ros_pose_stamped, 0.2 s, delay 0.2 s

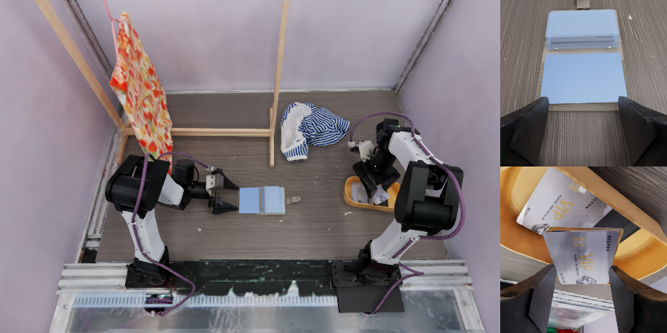R 250 -372 70, -2 -1 -100, 45 -89 0, 53. L 249 86 29, 0 -98 -19, -100 0 0, 71. Camera -169 20 968, 50 1 -87, -1 -100 -2
right_pose: {position: {x: 0.2500, y: -0.3725, z: 0.0702}, orientation: {x: 0.972, y: 0.233, z: -0.013, w: 0.004}}
right_gripper: {position: 0.0534}
left_pose: {position: {x: 0.2492, y: 0.0857, z: 0.0287}, orientation: {x: 0.545, y: -0.548, z: 0.448, w: 0.449}}
left_gripper: {position: 0.0707}

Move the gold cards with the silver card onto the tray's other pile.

right_pose: {position: {x: 0.2590, y: -0.3526, z: 0.0806}, orientation: {x: 1.000, y: 0.031, z: -0.001, w: 0.005}}
right_gripper: {position: 0.0421}
left_pose: {position: {x: 0.2491, y: 0.0858, z: 0.0285}, orientation: {x: 0.545, y: -0.548, z: 0.448, w: 0.449}}
left_gripper: {position: 0.0704}
